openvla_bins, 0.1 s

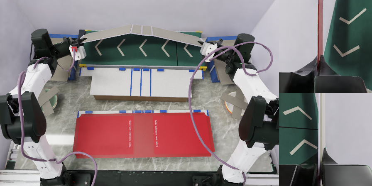R 262 -215 871, -79 -44 42, 21 -84 -49, 2. L -236 -230 871, 82 -42 39, 20 85 48, 2. Camera 914, 0 -41 -91

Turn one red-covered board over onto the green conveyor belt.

128 128 128 128 128 128 0 128 128 128 128 128 128 0
